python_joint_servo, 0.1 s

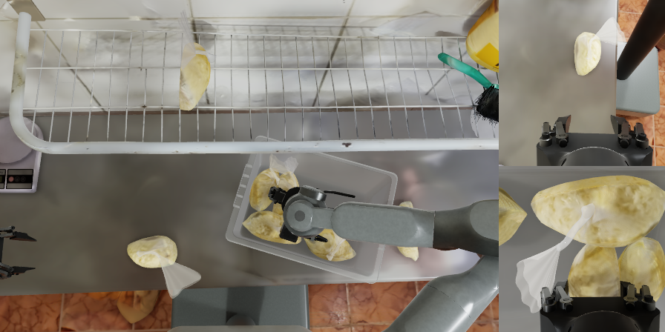R joints 31 42 -90 122 -29 -14 -63, 414 -132 23, 35 1 -94, 27 96 11, 69. L joints 43 39 17 -103 -50 -19 68, 232 473 213, -1 -42 -91, -99 -12 6, 63. Camera 163 -5 1158, 28 -2 -96, 0 -100 2
right.servo_j([0.540, 0.735, -1.567, 2.128, -0.510, -0.245, -1.104])
right.gripper.move(0.069)
left.servo_j([0.752, 0.672, 0.290, -1.803, -0.866, -0.329, 1.194])
left.gripper.move(0.063)

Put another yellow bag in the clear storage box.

right.servo_j([0.572, 0.717, -1.551, 2.148, -0.482, -0.227, -1.131])
right.gripper.move(0.070)
left.gripper.move(0.064)
